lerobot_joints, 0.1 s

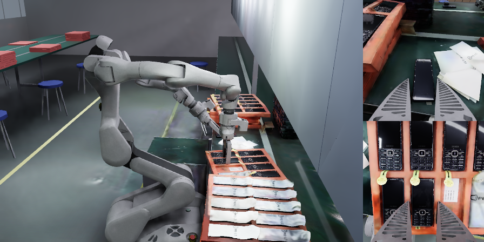R joints 12 -21 -123 -47 163 -66 -44, 319 -182 44, -1 0 -100, 4 -100 0, 63. L joints 58 58 46 -118 -94 30 56, 354 205 28, 70 -2 -71, -3 -100 0, 62. Base. Camera 11 -1741 815, 5 94 -34, 100 -5 0
{"right_j1.pos": 11.6, "right_j2.pos": -20.9, "right_j3.pos": -123.4, "right_j4.pos": -46.7, "right_j5.pos": 162.8, "right_j6.pos": -65.6, "right_j7.pos": -43.6, "right_grip.pos": 53, "left_j1.pos": 58.4, "left_j2.pos": 57.9, "left_j3.pos": 45.5, "left_j4.pos": -118.0, "left_j5.pos": -93.9, "left_j6.pos": 30.4, "left_j7.pos": 55.8, "left_grip.pos": 52, "forward.pos": 0.0, "left.pos": 0.0, "turn_left.pos": 0.0}

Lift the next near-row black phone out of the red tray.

{"right_j1.pos": 11.1, "right_j2.pos": -20.5, "right_j3.pos": -123.3, "right_j4.pos": -46.1, "right_j5.pos": 162.3, "right_j6.pos": -65.6, "right_j7.pos": -43.1, "right_grip.pos": 54, "left_j1.pos": 58.3, "left_j2.pos": 61.4, "left_j3.pos": 43.5, "left_j4.pos": -121.7, "left_j5.pos": -97.0, "left_j6.pos": 32.5, "left_j7.pos": 55.2, "left_grip.pos": 53, "forward.pos": -0.1, "left.pos": 0.1, "turn_left.pos": 0.0}
